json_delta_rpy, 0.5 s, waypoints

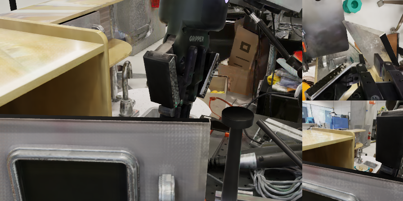R 251 286 408, 2 26 -97, 6 96 26, 22. Camera 90 635 626, 43 -79 -44, -88 -48 0

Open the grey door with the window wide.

{"arm": {"position": {"x": 0.1, "y": 0.1, "z": -3.0}, "rotation": {"roll": -0.5, "pitch": 0.2, "yaw": -2.0}}}
